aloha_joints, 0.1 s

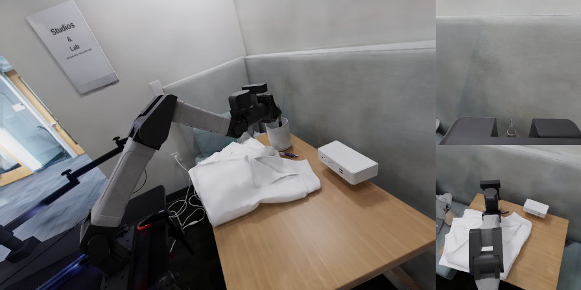R joints 18 148 103 38 -1 0, 661 218 163, 94 32 -13, 32 -95 0, 8. Camera 307 -357 477, 12 87 -47, 87 -32 -37
[0.315, 2.575, 1.796, 0.656, -0.015, 0.002, 0.11]

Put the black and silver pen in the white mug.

[0.313, 2.596, 1.762, 0.667, -0.017, 0.004, 0.00]
